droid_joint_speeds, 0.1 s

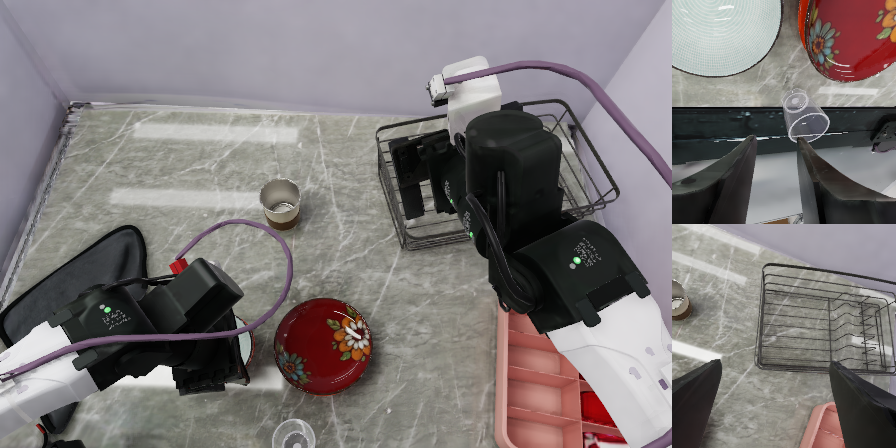R joints 28 76 85 -35 17 -7, 364 -168 359, 90 16 -40, 26 -94 22, 87. L joints -47 73 60 -61 1 -62, 143 99 153, 18 -23 -96, 22 -94 27, 35. Camera 4 -38 827, 49 0 -87, 3 -100 2

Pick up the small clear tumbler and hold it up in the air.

[0.00, 0.00, 0.00, 0.00, 0.00, 0.00, 0.00, -0.78, 0.52, 0.26, -0.17, 0.00, -0.80, 0.61]
